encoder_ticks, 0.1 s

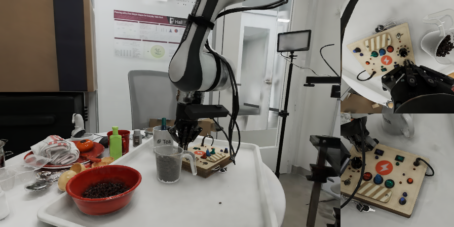R joints 3 48 -11 -115 32 169 2, 580 -122 56, 12 -3 -99, 60 80 4, 0. Camera 361 491 293, 39 -90 -17, -92 -40 2
2082,2595,1922,734,2407,3965,2076,0

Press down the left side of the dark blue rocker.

2078,2607,1924,742,2399,3973,2065,0
